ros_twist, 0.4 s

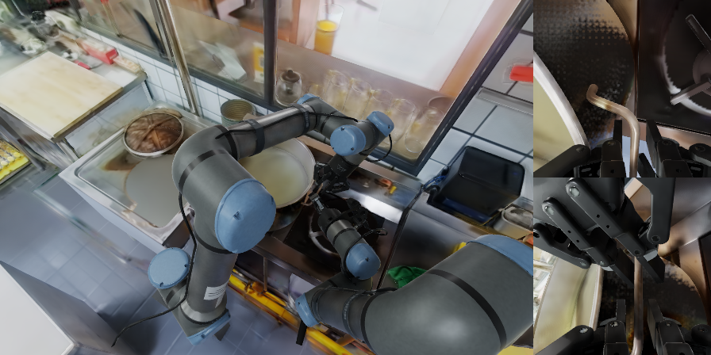R 425 71 197, 61 67 -42, 5 -56 -83, 20. L 468 72 191, -32 30 -90, 2 -95 -32, 22. Camera -88 -62 1006, 50 31 -81, 53 -85 0

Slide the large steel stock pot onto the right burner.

right_twist: {linear: {x: 0.011, y: 0.003, z: -0.005}, angular: {x: 0.02, y: 0.00, z: -0.14}}
right_gripper: {position: 0.021}
left_twist: {linear: {x: 0.000, y: 0.002, z: 0.001}, angular: {x: 0.00, y: 0.00, z: 0.00}}
left_gripper: {position: 0.022}
